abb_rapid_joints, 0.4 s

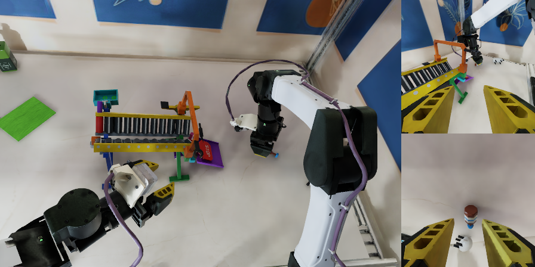R joints 5 123 95 -72 12 -52, 369 -311 33, -16 -23 -96, 85 -53 -2, 45. L joints -58 67 22 35 -7 0, 214 -2 187, 61 -77 -17, -79 -62 0, 46. Camera -1 -2 699, 53 -14 -84, -8 -99 12
T_ROB_R: MoveAbsJ [5.3,122.8,95.1,-72.1,12.2,-51.6], vmax, fine, tool0;
T_ROB_R: g_MoveTo 45.5;
T_ROB_L: MoveAbsJ [-58.2,66.7,22.5,34.6,-6.5,0.0], vmax, fine, tool0;
T_ROB_L: g_MoveTo 46.4;

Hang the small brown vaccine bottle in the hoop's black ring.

T_ROB_R: MoveAbsJ [5.0,122.9,91.5,-66.7,12.4,-52.9], vmax, fine, tool0;
T_ROB_R: g_MoveTo 46.3;
T_ROB_L: g_MoveTo 46.0;
